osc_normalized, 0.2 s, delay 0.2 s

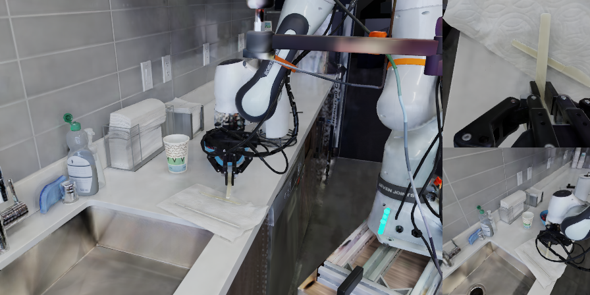R 422 157 53, 0 0 -100, 80 60 0, 14. Camera -224 912 555, 62 -69 -37, -75 -67 -1

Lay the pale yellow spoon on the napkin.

[-0.001, -0.034, -0.001, -0.001, 0.000, 0.323, 1.00]
